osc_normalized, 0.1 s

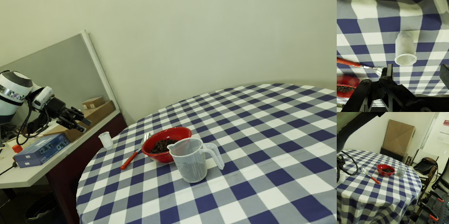R 588 367 119, 33 -47 -82, 83 56 1, 70. Camera 119 -386 329, 77 56 -31, 47 -82 -32

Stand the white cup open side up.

[-0.001, 0.002, 0.002, 0.004, 0.004, -0.001, -0.59]
